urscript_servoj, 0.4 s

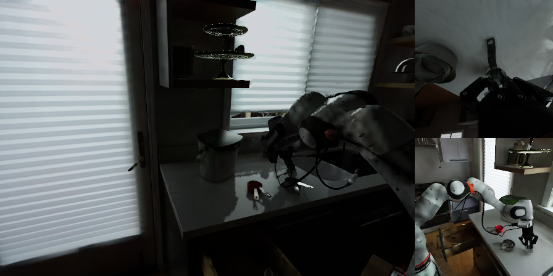R joints 5 48 -42 -88 6 127 99, 585 -406 32, -20 -36 -91, 78 -63 8, 22. Camera 54 616 537, 76 -59 -29, -61 -80 2
servoj([0.0796, 0.8422, -0.7243, -1.5306, 0.1111, 2.2096, 1.7355])
rq_move(191)

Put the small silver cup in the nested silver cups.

servoj([0.1529, 0.6654, -0.7642, -1.6497, 0.1048, 2.1457, 1.6653])
rq_move(145)
